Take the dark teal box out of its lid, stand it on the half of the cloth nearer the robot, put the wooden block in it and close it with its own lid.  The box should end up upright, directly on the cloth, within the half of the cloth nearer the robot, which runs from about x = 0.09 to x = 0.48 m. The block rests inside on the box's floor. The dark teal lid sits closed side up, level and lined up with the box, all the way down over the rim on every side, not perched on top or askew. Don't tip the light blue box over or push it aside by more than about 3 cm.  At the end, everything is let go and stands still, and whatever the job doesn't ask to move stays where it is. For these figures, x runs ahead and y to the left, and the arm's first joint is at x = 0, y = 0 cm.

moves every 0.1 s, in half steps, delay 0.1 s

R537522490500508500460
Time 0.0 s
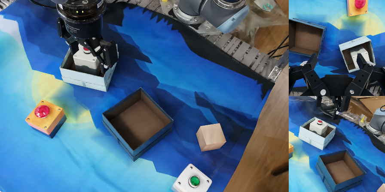C559 R474628349497600499583502445090

R572542481501518497460
R599580474501528497460
R613610472501536496490
R600632476501538496470
R582646480501540496486
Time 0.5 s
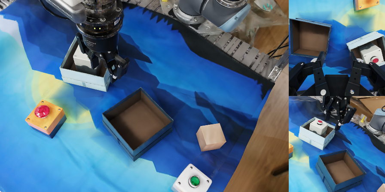C559 R484637346498600500577501437055

R558638485501532496500
R539626491499524498500
R523590495499514498500
R514560498500508500500
R508532498
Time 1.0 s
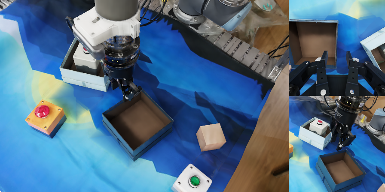C559 R493656345500600500567500425046

R504516499
R502508499
R500504500
hold
hold
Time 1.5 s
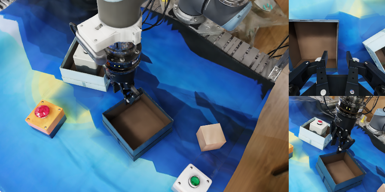C559 R494659344500600500566500425046

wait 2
R500522500
R501544502
R501564502
R501578504
R501572504
R501562502
